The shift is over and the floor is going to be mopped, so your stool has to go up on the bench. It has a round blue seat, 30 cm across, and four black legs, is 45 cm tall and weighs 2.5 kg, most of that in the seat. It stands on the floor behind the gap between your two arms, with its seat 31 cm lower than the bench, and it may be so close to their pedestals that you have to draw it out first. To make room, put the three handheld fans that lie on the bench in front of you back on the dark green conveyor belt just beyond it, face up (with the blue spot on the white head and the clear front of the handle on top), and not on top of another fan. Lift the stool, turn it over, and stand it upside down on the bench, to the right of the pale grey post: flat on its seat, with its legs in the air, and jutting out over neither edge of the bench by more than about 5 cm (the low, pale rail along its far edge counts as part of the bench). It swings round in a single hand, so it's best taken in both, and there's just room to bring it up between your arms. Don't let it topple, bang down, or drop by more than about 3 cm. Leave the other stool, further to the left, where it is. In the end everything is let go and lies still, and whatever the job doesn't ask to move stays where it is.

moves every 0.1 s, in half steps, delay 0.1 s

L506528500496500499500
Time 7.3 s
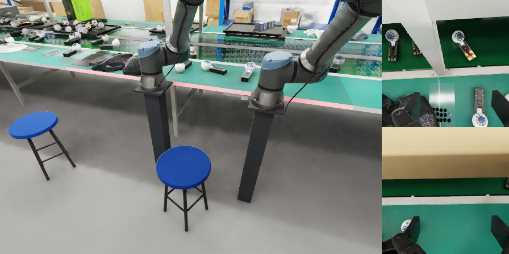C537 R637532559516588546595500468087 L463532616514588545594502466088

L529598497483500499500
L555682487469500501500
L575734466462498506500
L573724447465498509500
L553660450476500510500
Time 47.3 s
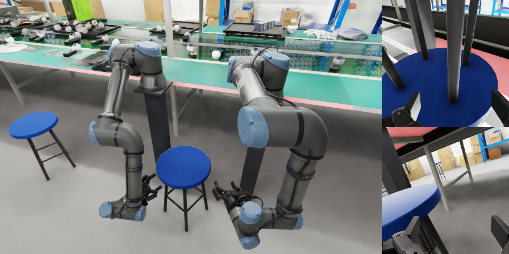C537 R539720423477504597594528521087 L454739442583463541454495588088

R512526505510486497500
R505510503504494499500
hold
hold
hold
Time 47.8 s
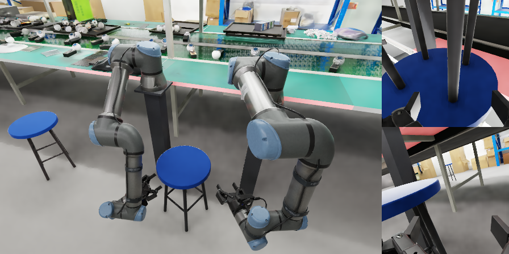C537 R541725424469500595592525530087 L454739442583463541454495588088

hold
R494504500502500499500
R476516503509504495500
R451530509520510490500
R429540521528514483500
R416544533535518478500
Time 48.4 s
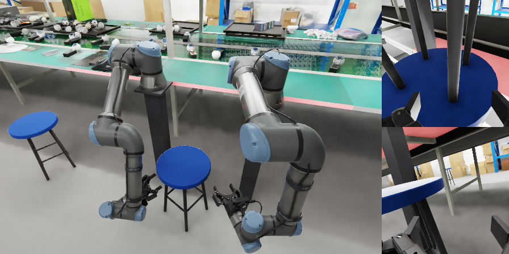C537 R536728424473494596594519528087 L454739442583463541454495588088

R410546546536520474500
R413542555535522472500
R422534558529520474500
R440526555524518478500
R462516539516512484500
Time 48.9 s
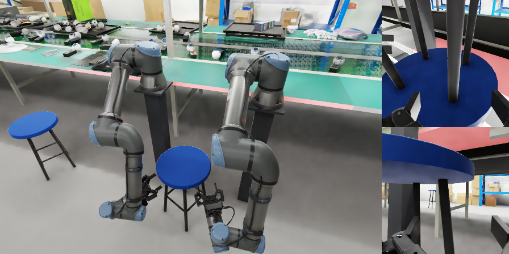C537 R515737436485472595599492514087 L454739442583463541454495588088

R483508520508506491500
R496502508
hold
hold
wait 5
R499496511500500500484 L510496505500500500485
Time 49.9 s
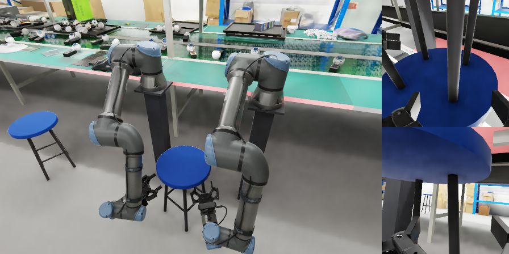C537 R513738438486469594599488511087 L454739442583463541454495588088

R499492523500500500484 L520490510500500500484
R497488530500500500485 L527486512500500500485
R494488527 L526486509
R494490527 L526488510
R495490525 L524488509
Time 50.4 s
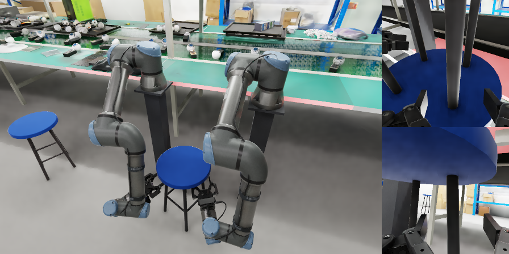C537 R513737444486469594599488511072 L459737445583463541454495588072

R495490525499500503489 L524488509498500501490
R495490523499500503489 L523488507498500501490
R495490523498500501490 L523488507500500500490
R496492520 L521490506
R495492518 L517490507
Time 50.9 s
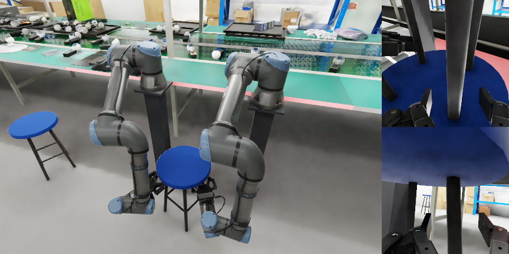C537 R512734451486469594599488511061 L465735448583463541454494588062

R497494516 L516490505
R496492514 L514490504
R497494511 L513492502
R497494509 L511492503
R497496505501498502460 L509496501498500501460
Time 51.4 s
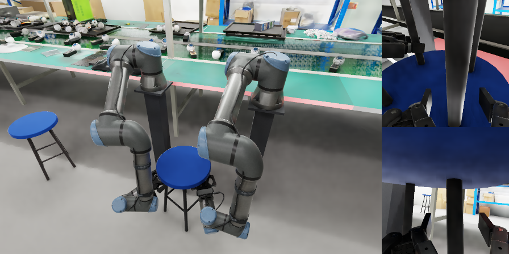C537 R512733454486469594599488511062 L468733450583463541454494588062

R498498501501500502460 L504498499498500501460
R499498496500500500460 L499498496498500501460
R499500498500500500460 L499498496500500500460
R500498500500500500470 L499498496500500500469
R499500496498500501479 L499498498500500500478
